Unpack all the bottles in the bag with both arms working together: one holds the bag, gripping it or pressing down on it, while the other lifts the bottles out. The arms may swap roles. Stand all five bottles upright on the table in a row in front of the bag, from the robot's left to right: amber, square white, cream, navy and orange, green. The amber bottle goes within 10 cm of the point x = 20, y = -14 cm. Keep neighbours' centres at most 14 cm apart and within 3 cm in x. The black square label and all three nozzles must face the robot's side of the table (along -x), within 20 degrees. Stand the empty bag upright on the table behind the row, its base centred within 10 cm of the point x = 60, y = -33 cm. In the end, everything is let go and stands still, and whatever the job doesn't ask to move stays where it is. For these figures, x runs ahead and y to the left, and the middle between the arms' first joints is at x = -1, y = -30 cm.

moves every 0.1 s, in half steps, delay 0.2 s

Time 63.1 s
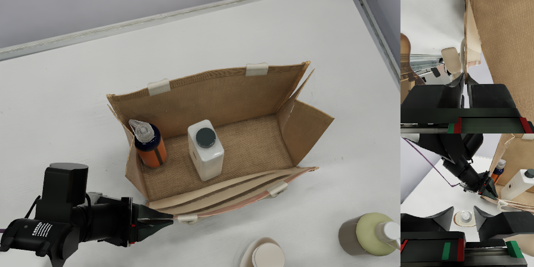C570 R466658242445527579582501557056 L483674270570568520503469595004

R506516500500498492500 L483546510490490514496
R506482500500498492500 L483546510490490514496
R506448500500498492500 L485546511490490514496
R520418526494500490500 L485546511490490514496
R529386550489502495500 L483546510490490514496
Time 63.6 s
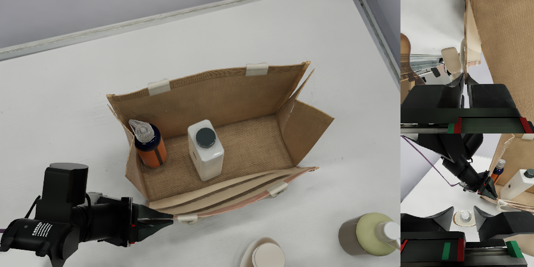C570 R467659243446529579582497557056 L483674270570568520503469595004

R544398573484504496500 L483546510490490514496
R555420586481506495500 L483546510490490514496
R556446582479504493500 L483546510490490514496
R535472548483498494500 L483546510490490514496
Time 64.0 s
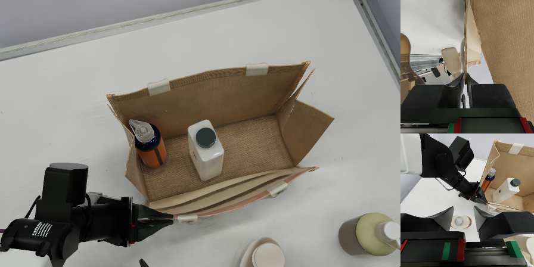C570 R471645252450533580585498553056 L483674270570568520503469595004

R532482543481498493509 L483546510490490514496
R533482548481498495509 L483546510490490514496
R540476562478500497507 L485546511490490514496
R532468551483500502500 L485546511490490514496
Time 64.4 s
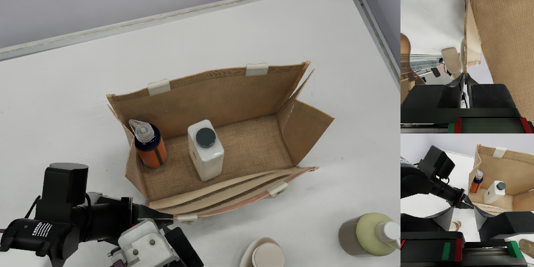C570 R478645261455541579586495551064 L483674270570568520503469595004

R532466551483500502507 L483546510490490514496
R531472549483498502507 L483546510490490514496
R534480562482500499505 L483546510490490514496
R529480550485500500500 L483546510490490514496
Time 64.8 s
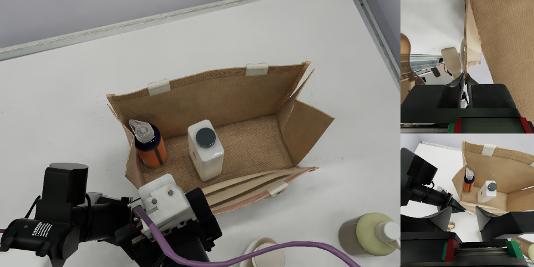C570 R484644271460548578588496547070 L483674270570568520503469595004

R529480550485500500500 L483546510490490514496
R527482548483498502500 L483546510490490514496
R532484560481498501500 L485546511490490514496
R527482550485498502500 L485546511490490514496
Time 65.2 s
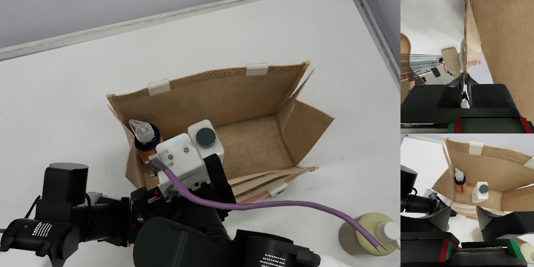C570 R490646281466555576590495544071 L483674270570568520503469595004

R525488550487498503500 L483546510490490514496
R519496546485496502500 L483546510490490514496
R522502553485498500500 L483546510490490514496
R518500550487498501500 L483546510490490514496
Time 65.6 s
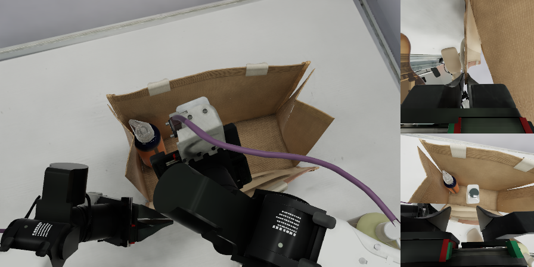C570 R496648291470561573591496540071 L483674270570568520503469595004

R505512536489496501500 L483546510490490514496
R492522523491492502500 L483546510490490514496
R489526518493492502500 L483546510490490514496
R487526517495494505500 L483546510490490514496
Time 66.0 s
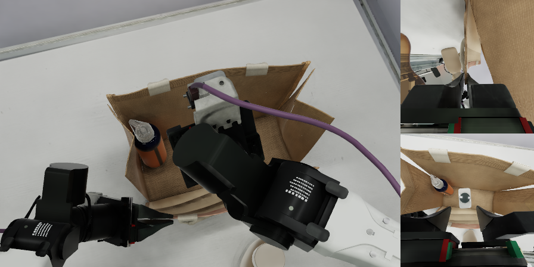C570 R501650298474565571593497537071 L483674270570568520503469595004

R491526520495496505500 L483546510490490514496
R487526519495496505500 L483546510490490514496
R485522517497496505500 L485546511490490514496
R486522515497496505500 L485546511490490514496
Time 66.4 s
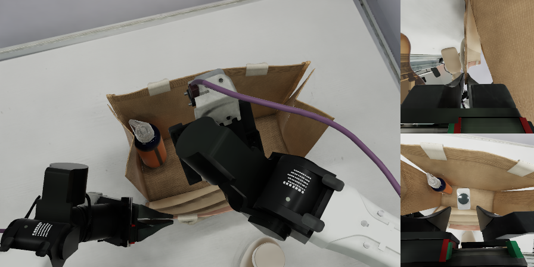C570 R502653300474567570592497538071 L483674270570568520503469595004

R486522515497496505500 L483546510490490514496
R488520516497496505500 L483546510490490514496
R486516513499496506500 L483546510490490514496
R485512509499496506500 L483546510490490514496
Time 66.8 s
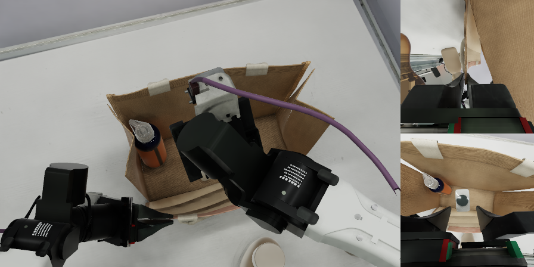C570 R502655302474567569593497538071 L483674270570568520503469595004

R484506506499496506500 L483546510490490514496
R484504506499496506500 L483546510490490514496
R484504506499496506500 L483546510490490514496
R484504506499496506500 L483546510490490514496
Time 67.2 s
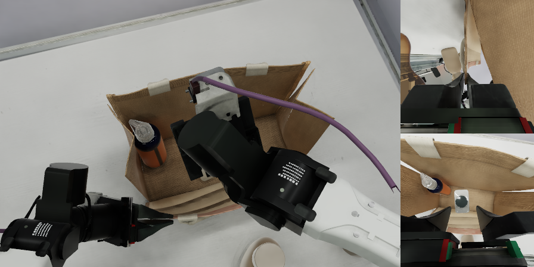C570 R502656302474567569593496538071 L483674270570568520503469595004

R486502505499496506500 L485546511490490514496
R491500504 L483546510490490514496
R495498503 L483546510490490514496
L483546510490490514496
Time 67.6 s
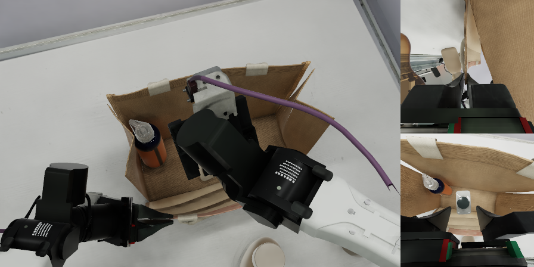C570 R500657303472567568592499539071 L483674270570568520503469595004

L483546510490490514496
L483546510490490514496
L483546510490490514496
L483546510490490514496
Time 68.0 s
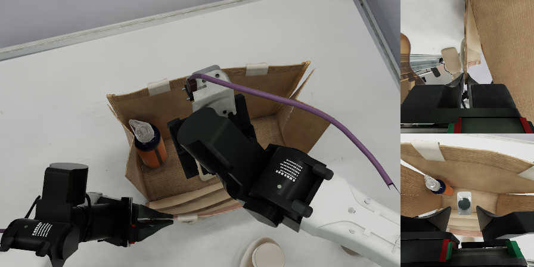C570 R500657303471567568592500540071 L483674270570568520503469595004

R500524502 L483546510490490514496
R497548505 L483546510490490514496
R496566509 L485546511490490514496
R492572515 L485546511490490514496
R487558517 L483546510490490514496
R485544519 L483546510490490514496
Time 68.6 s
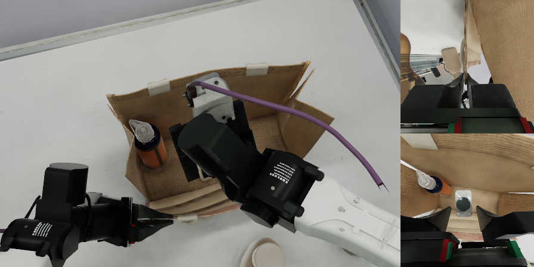C570 R500666303473569567592498540071 L483674270570568520503469595004

R485530517505500505500 L483546510490490514496
R488522514505500505500 L483546510490490514496
R491512510 L483546510490490514496
R492504506 L485546511490490514496
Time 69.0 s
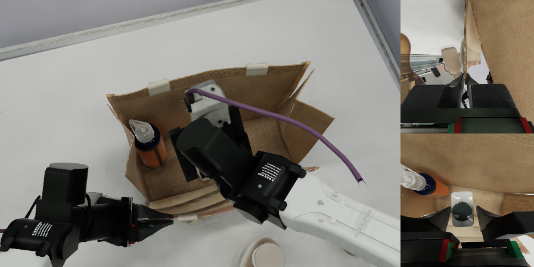C570 R499673305472568568592498539071 L483674270570568520503469595004

R495500503 L485546511490490514496
L483546510490490514496
R498502501500500500460 L483546510490490514496
R500502500500500500460 L483546510490490514496
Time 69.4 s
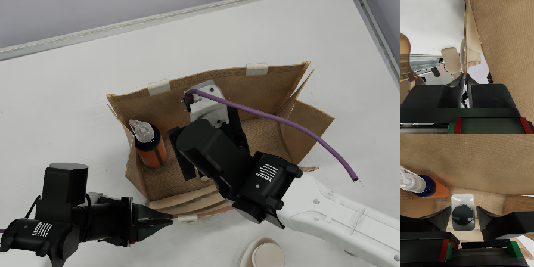C570 R498673306471567569592499539071 L483674270570568520503469595004

R500502500500500500460 L483546510490490514496
R498502500498500500460 L483546510490490514496
R498502500498500500460 L483546510490490514496
R498502500498500500460 L483546510490490514496
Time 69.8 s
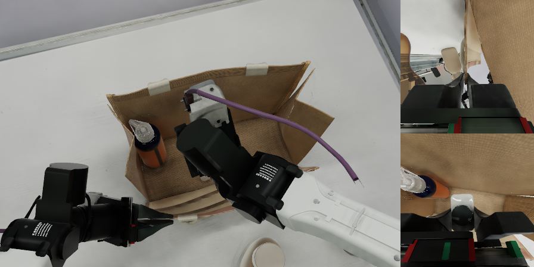C570 R499673306472567569592499539046 L483674270570568520503469595004

R498480500 L483546510490490514496
R498458500 L483546510490490514496
R498420501500490500490 L485546511490490514496
R495384503501482502490 L483546510490490514496
R492344500509468506490 L483548510490490514496
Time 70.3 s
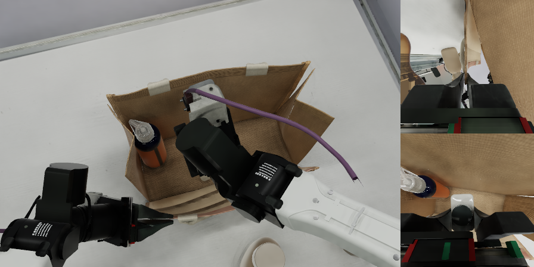C570 R499673306472569567592498540046 L483674270570568520503469595004

R485348509516474512490 L482548508488490516497
R479324501520464517490 L482548508488490516497
R484346498520474519490 L482548508488490516497
R487356501520480519490 L482548508488490516497
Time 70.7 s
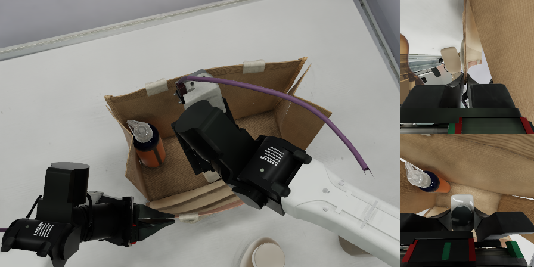C570 R499667305468574559586496552046 L484673270571568520503468595004

R487334495525474525490 L482548508488490516497
R488346499525480525490 L482548508488490516497
R489354501524484527490 L482548508488490516497
R487332493526476529490 L482548508488490516497
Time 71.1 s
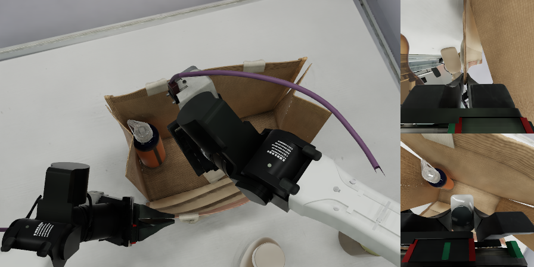C570 R498662303462575554579496561046 L484673270571568520503468595004

R486342497526480529490 L482548508488490516497
R487348501526484527490 L482548508488490516497
R488334483525476531490 L482548508488490516497
R490346483524480529490 L482548508488490516497
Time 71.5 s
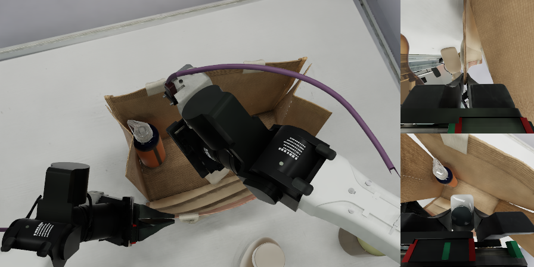C570 R497657301456575550573497568046 L484673270571568520503468595004

R491354487524484529490 L482548508488490516497
R491338471525476531490 L482550508488490516497
R491348477525480531490 L482548508488490516497
R490356483524484529490 L482548508488490516497
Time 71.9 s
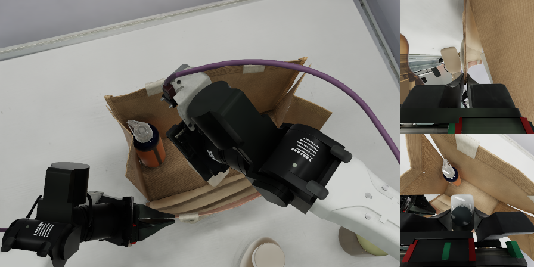C570 R497652298452574546568498574046 L484673270571568520503468595004

R494348467523478531490 L482550508488490516497
R492358473523482531490 L482548508488490516497
R494352451523472531490 L482548508488490516497
R492358459523476533490 L482548508488490516497
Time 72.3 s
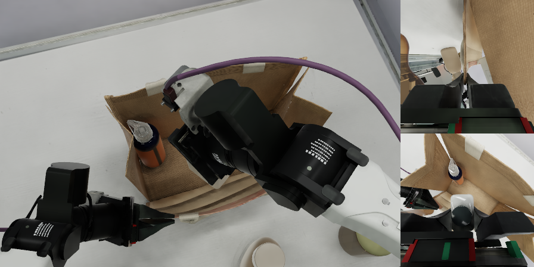C570 R498648295448574542562499578046 L484673270571568520503468595004

R491358454521474532490 L482548508488490516497
R491358438519468532490 L482548508488490516497
R495358420519462532490 L482548508488490516497
R495366431519468532490 L482548508488490516497
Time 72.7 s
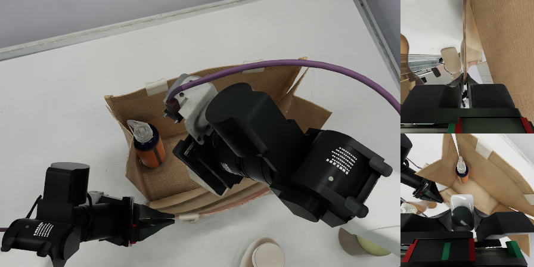C570 R499644290443574537555500584046 L484673270571568520503468595004

R497366429519468532490 L482548508488490516497
R499376423517466531490 L482550508488490516497
R500386411515460529490 L482548508488490516497
R499390407513460530490 L482550508488490516497
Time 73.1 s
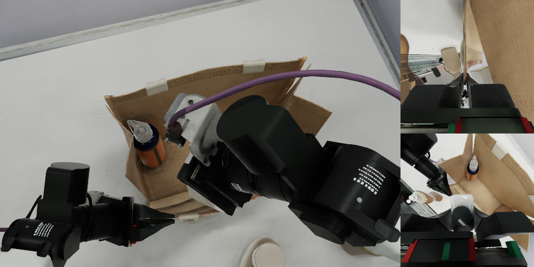C570 R500639280438573529543501590046 L484673270571568520503468595004

R499402399511454530490 L482550508488490516497
R498416394509452529490 L482548508488490516497
R498430411508458527490 L482548508488490516497
R493462414507454522490 L482548508488490516497
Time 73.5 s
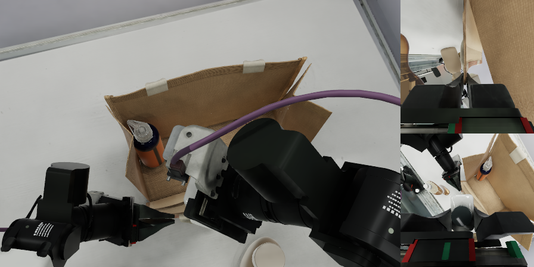C570 R500634268431571517526503596046 L484673270571568520503468595004

R489486419505452520490 L482550508488490516497
R486488431507458520490 L482550508488490516497
R477494443508458525490 L482548508488490516497
R466494454511458530490 L482548508488490516497
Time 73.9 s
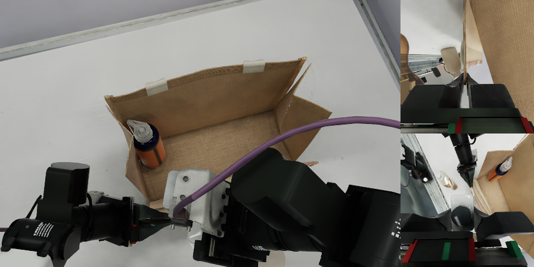C570 R502641257433574501509506599046 L484673270571568520503468595004

R460500463514456534490 L482550508488490516497
R460480471514466534490 L482550508488490516497
R461480467512468534490 L482548508488490516497
R461484466510468533490 L482548508488490516497
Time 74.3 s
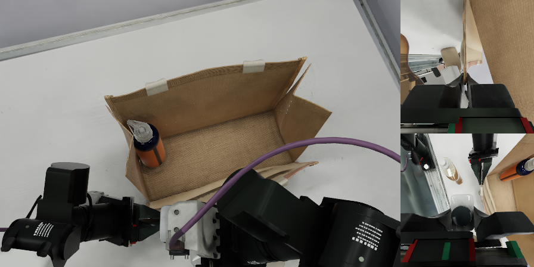C570 R502653253436576491494507600046 L484673270571568520503468595004

R463504460509466531490 L482550508488490516497
R468514455507470529490 L482548508488490516497
R466508456505476530490 L482548508488490516497
R462496462504480532490 L482550508488490516497
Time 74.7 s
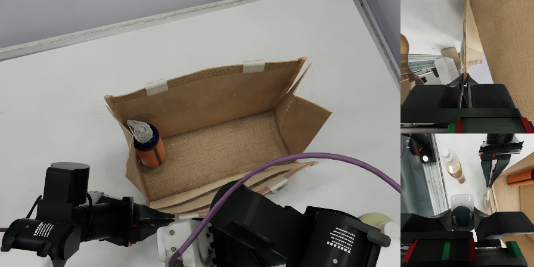C570 R501663249438577485484507598046 L484673270571568520503468595004

R462474472504486534490 L482550508488490516497
R462464480506488534490 L482550508488490516497
R460460486506490534490 L482550508488490516497
R462458488504490534490 L482550508488490516497
